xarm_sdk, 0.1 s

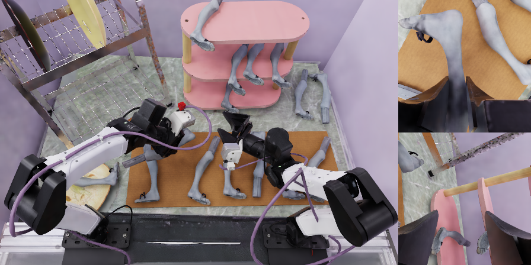R 304 -77 187, 50 86 -4, 34 -16 93, 65. L 258 80 113, 32 -56 -76, -84 -55 6, 24. Camera -184 19 944, 52 -2 -86, 0 -100 3
right.set_servo_cartesian([303.9, -76.8, 187.2, 92.2, -21.7, 149.0])
right.set_gripper_position(633)
left.set_servo_cartesian([257.6, 80.5, 112.9, 175.7, -40.2, -54.0])
left.set_gripper_position(230)

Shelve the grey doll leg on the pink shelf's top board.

right.set_servo_cartesian([273.2, -59.3, 183.0, 92.2, -19.2, 160.5])
right.set_gripper_position(645)
left.set_servo_cartesian([256.3, 82.0, 141.9, 179.2, -45.0, -73.9])
left.set_gripper_position(0)
